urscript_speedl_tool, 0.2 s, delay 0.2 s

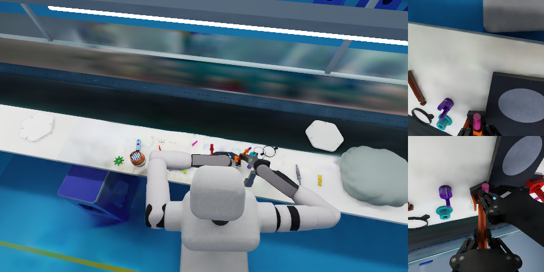R 204 1187 506, -20 76 61, -96 -29 5, 16. L 168 1264 473, 35 89 29, -94 35 5, 15. Camera 1297, -2 88 47, 100 2 0

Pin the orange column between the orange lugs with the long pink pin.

speedl(in_tool([0.000, 0.000, 0.000, 0.00, 0.00, 0.00]), a=5) # right
rq_move(255) # right
speedl(in_tool([-0.003, 0.001, 0.000, 0.00, 0.01, 0.00]), a=5) # left
rq_move(149) # left
